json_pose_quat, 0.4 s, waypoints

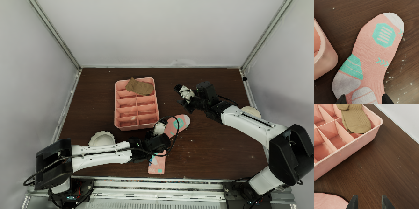R 405 -114 144, 53 59 -61, 81 -57 15, 31. L 234 -13 72, 59 -31 -75, -44 -90 2, 43. Camera 2 -19 820, 48 3 -88, 2 -100 -2
{"right": {"position": [0.405, -0.114, 0.144], "rotation": [0.139, -0.782, -0.442, -0.417], "gripper": 0.031}, "left": {"position": [0.234, -0.013, 0.072], "rotation": [0.092, 0.911, -0.209, 0.344], "gripper": 0.043}}

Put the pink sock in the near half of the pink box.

{"right": {"position": [0.375, -0.230, 0.132], "rotation": [0.074, -0.827, -0.442, -0.339], "gripper": 0.036}, "left": {"position": [0.237, -0.062, 0.066], "rotation": [0.094, 0.887, -0.232, 0.389]}}
